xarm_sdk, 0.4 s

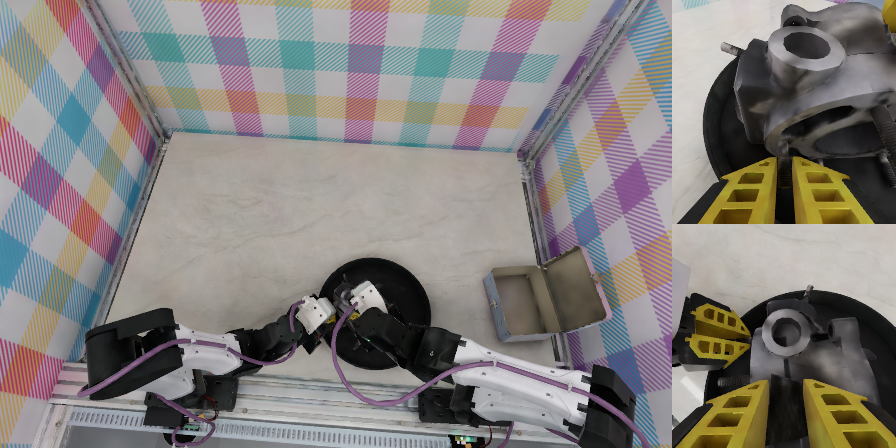R 166 -66 136, 57 41 -71, 63 -77 6, 21. L 180 8 68, 58 -67 -46, -75 -66 0, 8. Camera -90 -10 1000, 48 1 -88, 5 -100 1
right.set_servo_cartesian([166.4, -65.6, 136.1, 175.2, -44.8, 42.5])
right.set_gripper_position(193)
left.set_servo_cartesian([180.0, 8.2, 68.0, -179.9, -62.6, -48.9])
left.set_gripper_position(72)

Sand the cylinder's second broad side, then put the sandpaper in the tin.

right.set_servo_cartesian([178.8, -80.1, 135.1, 170.4, -42.4, 51.5])
right.set_gripper_position(146)
left.set_servo_cartesian([180.0, 8.0, 67.9, -180.0, -62.6, -48.8])
left.set_gripper_position(24)
